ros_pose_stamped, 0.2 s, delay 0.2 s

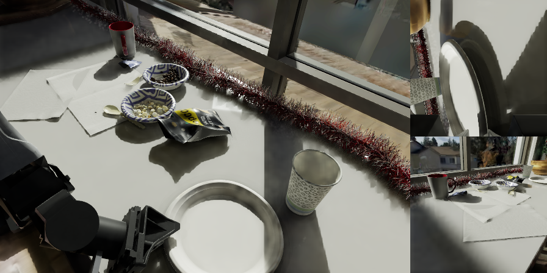R 189 -327 21, 66 -54 -52, -43 29 -85, 24. Camera 58 -543 476, 51 53 -67, 74 -67 3
pose: {position: {x: 0.1894, y: -0.3271, z: 0.0205}, orientation: {x: -0.392, y: 0.779, z: -0.448, w: 0.199}}
gripper: {position: 0.0241}

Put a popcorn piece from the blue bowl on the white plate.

pose: {position: {x: 0.1717, y: -0.3161, z: 0.0370}, orientation: {x: -0.393, y: 0.773, z: -0.462, w: 0.188}}
gripper: {position: 0.0235}
